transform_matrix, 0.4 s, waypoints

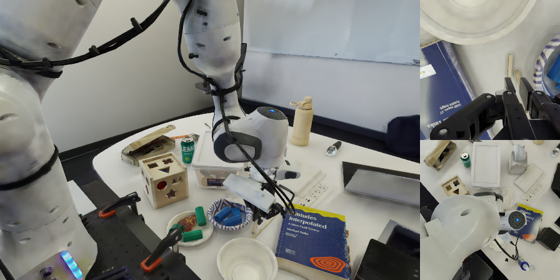R 469 -161 86, 3 5 -100, -2 100 5, 13. Camera -21 -459 622, 63 64 -44, 70 -71 -2
matrix: -1.000 -0.016 0.025 0.469 -0.014 0.998 0.054 -0.161 -0.026 0.054 -0.998 0.086; gripper: 0.013

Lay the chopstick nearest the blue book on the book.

matrix: -1.000 -0.007 -0.002 0.459 -0.007 0.999 0.048 -0.154 0.001 0.048 -0.999 0.061; gripper: 0.017
